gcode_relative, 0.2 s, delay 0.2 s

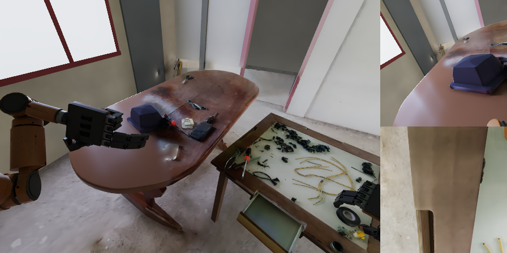R 430 -707 24, 7 -14 -99, -100 -8 -6, 82, tips -94 -66 155, -127 -153 153, -100 -170 151, -37 -90 42, -19 -109 35. L 630 314 305, 85 0 -53, 16 -95 27, 151, tips -94 46 167, -183 208 115, -160 232 110, -37 91 42, -19 109 35. Base. Camera 91 -2 740, 80 0 -60, 2 -100 1

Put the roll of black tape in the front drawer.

T1 G91 G1 X-3.5 Y-0.3 Z-0.3 A0.0 B0.0 C0.0 S60.0
T1 M100 (thumb) 0.5 -1.0 -0.9
T1 M100 (index) -0.1 1.3 -3.8
T1 M100 (middle) -1.5 -1.7 -0.5
